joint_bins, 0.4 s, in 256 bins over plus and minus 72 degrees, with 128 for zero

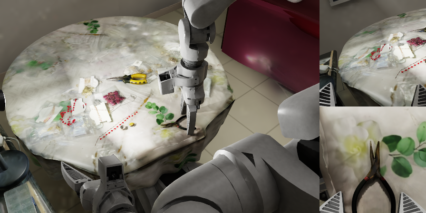R joints 37 -23 -131 -108 108 -57 5, 412 -93 17, -1 1 -100, 94 -34 -1, 81. L joints 167 41 -21 -166 -24 21 31, 357 253 102, 92 -2 -39, -13 -96 -26, 119. Camera -132 322 772, 61 -35 -71, -50 -87 0

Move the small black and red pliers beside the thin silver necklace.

128 128 128 128 128 128 128 169 128 128 128 128 128 128 128 253
